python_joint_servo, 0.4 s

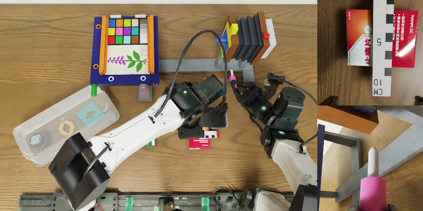R joints -10 73 25 20 -38 46, 347 -210 144, 79 48 -38, -9 -52 -85, 16. L joints -53 105 88 -61 7 35, 221 -73 133, 3 -23 -97, -100 -3 -3, 46. Camera 22 31 890, 33 -1 -94, 0 -100 1
right.servo_j([-0.179, 1.278, 0.430, 0.357, -0.667, 0.805])
right.gripper.move(0.016)
left.servo_j([-0.929, 1.831, 1.541, -1.057, 0.127, 0.612])
left.gripper.move(0.046)

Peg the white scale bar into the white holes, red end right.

right.servo_j([-0.255, 1.330, 0.394, 0.470, -0.901, 0.845])
right.gripper.move(0.001)
left.servo_j([-0.954, 1.862, 1.495, -0.971, 0.156, 0.585])
